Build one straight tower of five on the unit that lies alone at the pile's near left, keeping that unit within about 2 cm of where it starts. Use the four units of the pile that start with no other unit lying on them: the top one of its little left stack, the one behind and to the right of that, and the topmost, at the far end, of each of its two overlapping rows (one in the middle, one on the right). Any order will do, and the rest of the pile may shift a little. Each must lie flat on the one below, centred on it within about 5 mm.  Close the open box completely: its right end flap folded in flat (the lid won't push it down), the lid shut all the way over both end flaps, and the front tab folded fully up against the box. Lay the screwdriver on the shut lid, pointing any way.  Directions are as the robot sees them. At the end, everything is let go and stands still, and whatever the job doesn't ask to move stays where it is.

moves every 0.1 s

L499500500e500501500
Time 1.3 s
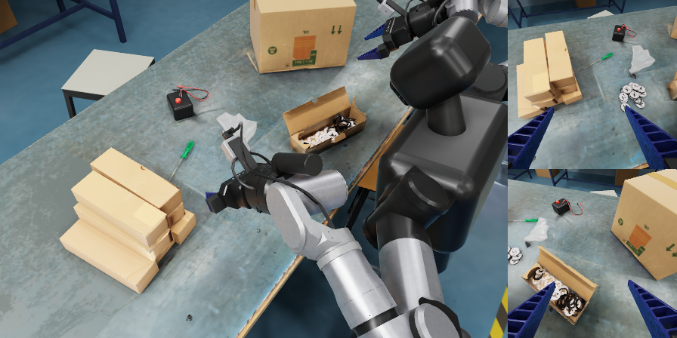C549 R577679522425559530535496594104e690645483 L482678394449558564578501562103e550651295

L498500498501499499500e500503499
L496500496502498498500e500506499
L493500494503497497500e499509498
L491501493504496497500e498512498
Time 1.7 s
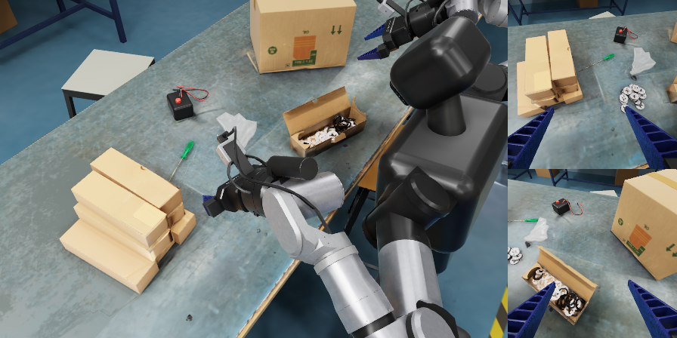C549 R577679522425559530535496594104e690645483 L480679392449557564576496564103e550654295

L490502492505495496500e498515498
L490503491506495494500e497517498
L489505491507495493500e496520498
L488508492508495492500e494522499
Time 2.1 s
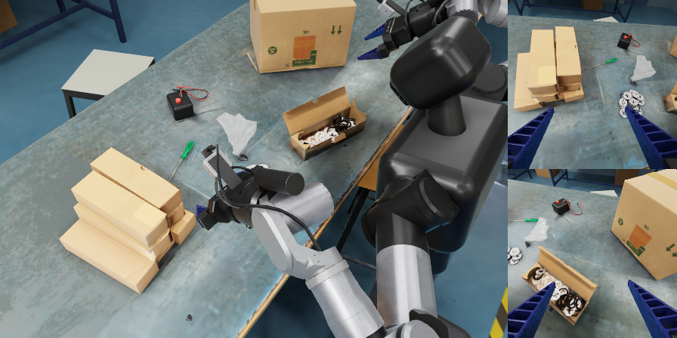C549 R577679522425559530535496594104e690645483 L477680389449556565572486568103e548660294

L488510494508495491500e492524501
L488513496508496490500e490526502
L490516499509497489500e488528504
L491520503509497488500e486529507
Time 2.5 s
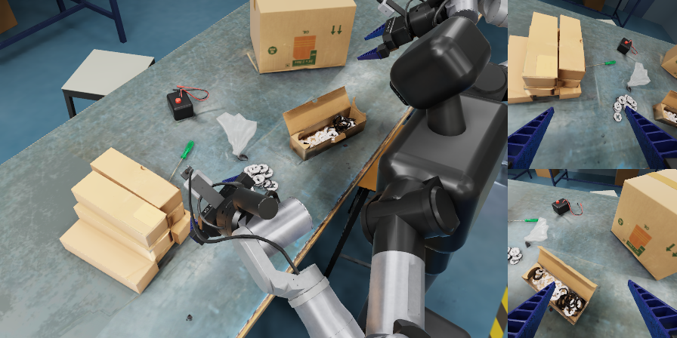C549 R577679522425559530535496594104e690645483 L472687387454555569563465570103e544672296

L493522509508499487500e483529510
L496524515507501486500e479528513
L498526521507502485500e478527516
L502528527506503485500e476526520
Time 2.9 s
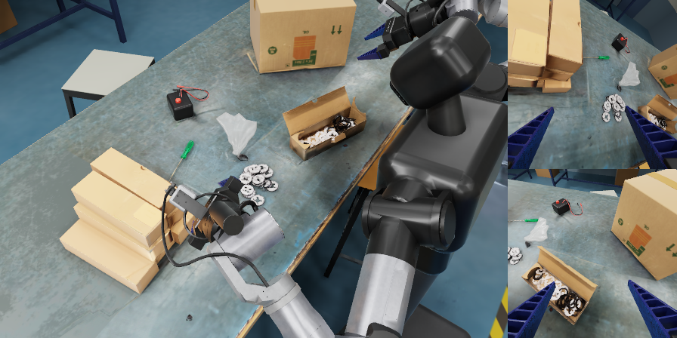C549 R577679522425559530535496594104e690645483 L470697394466556576554446564103e535684302

L506529532504505485500e474525523
L510528537502508485500e472522527
L514526541501509485500e471518530
L518525544499510486500e471515533
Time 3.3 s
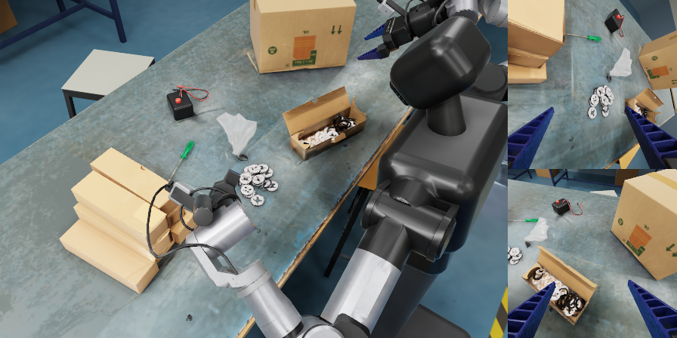C549 R577679522425559530535496594104e690645483 L474708407485559579548434558103e525692311

L522525545497511488500e472512536
L526523544495513489500e472507538
L528521542493514491500e473502540
L528519539491513493500e474498541
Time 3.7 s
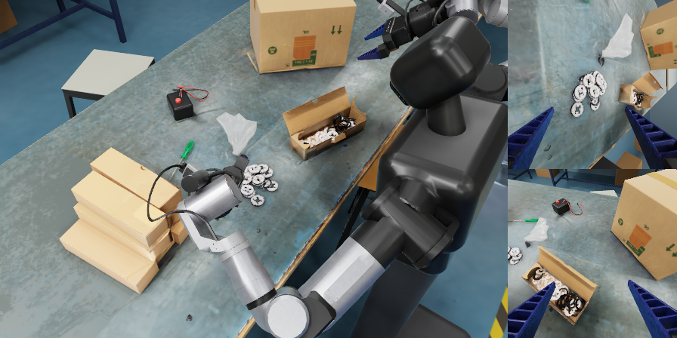C549 R577679522425559530535496594104e690645483 L486719427512566574547431555103e512695329

L529518535489513495500e476494542
L528517530487513497500e478489542
L525515525486513499500e481485541
L521514520486512501500e484483540
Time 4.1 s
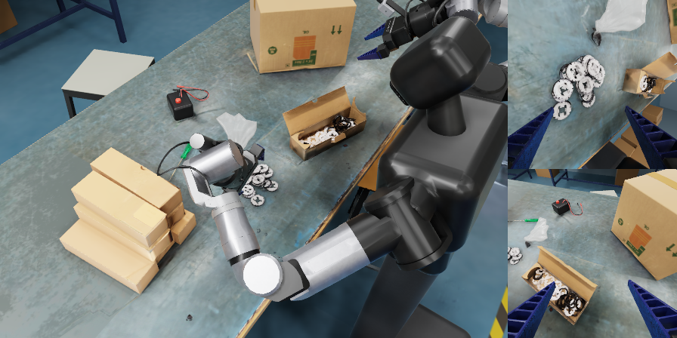C549 R577679522425559530535496594104e690645483 L498726439527578556555440557103e504690346

L516512514485510503500e487480537
L511511509484509505500e490478536
L506508506485508507500e492477534
L502506502485506508500e495476530
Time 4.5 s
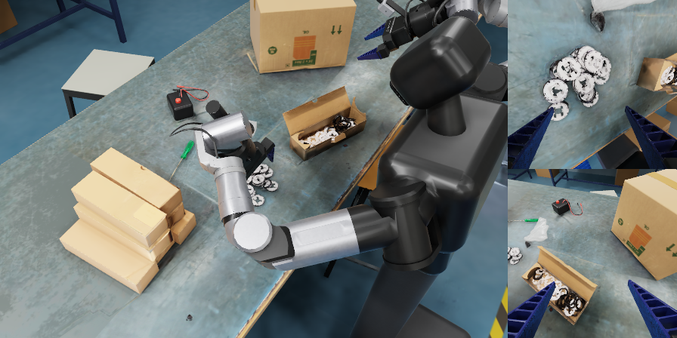C549 R577679522425559530535496594104e690645483 L502731442526590534566458562103e500681361

L497503499486505509500e497475528
L493500497487504510500e499476525
L490498496487502510500e500476523
L488496496488502510500e502478521
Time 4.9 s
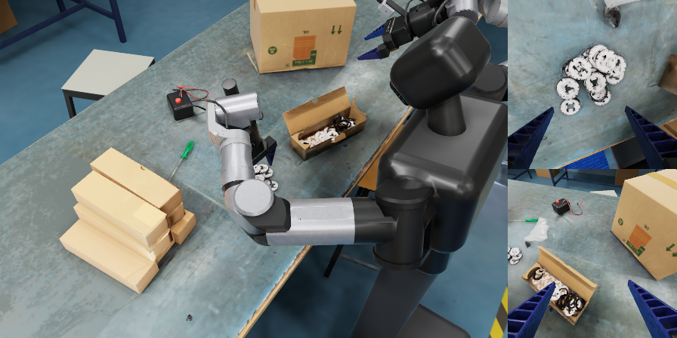C549 R577679522425559530535496594104e690645483 L499731441515598514574480564103e499672371

L487495495490501510500e502480517
L488494495492500508500e502482513
L489493495493500507500e503485511
L491494496495500506500e502488508
